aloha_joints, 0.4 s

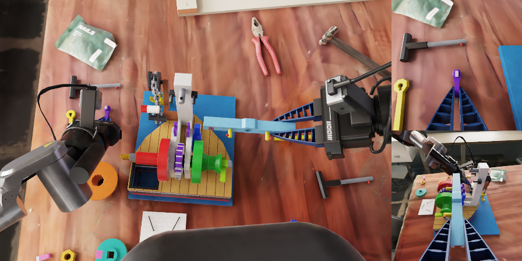R joints -17 -97 15 -113 28 -54 10, 331 -167 258, 13 85 -50, 99 -15 0, 18. L joints -35 57 -53 -111 13 54 24, 479 204 15, 72 -8 -69, -13 -99 -2, 8. Camera 134 -7 775, 37 -3 -93, -7 -100 0
[-0.614, 0.996, -0.929, -1.932, 0.227, 0.941, 0.423, 0.08, -0.290, -1.697, 0.254, -1.975, 0.497, -0.937, 0.178, 0.18]

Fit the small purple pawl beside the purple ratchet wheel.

[-0.642, 1.037, -0.907, -1.995, 0.288, 0.988, 0.429, 0.00, -0.290, -1.697, 0.254, -1.975, 0.497, -0.937, 0.178, 0.03]
